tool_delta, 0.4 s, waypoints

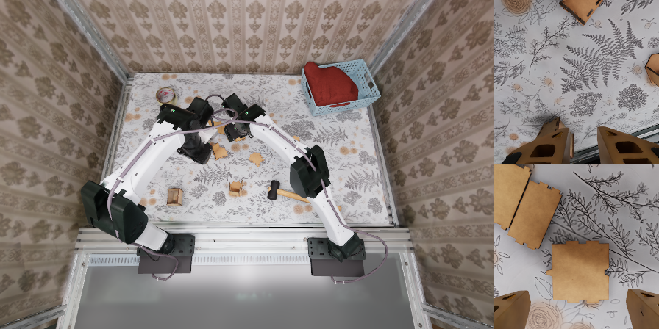R -28 800 425, -16 93 32, 89 -1 46, 64. L -157 692 266, 0 100 0, 90 0 -44, 19. Camera 850, 1 94 33, 100 -1 0

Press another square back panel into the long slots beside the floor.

R484502531500494500501 L500500500500500500501
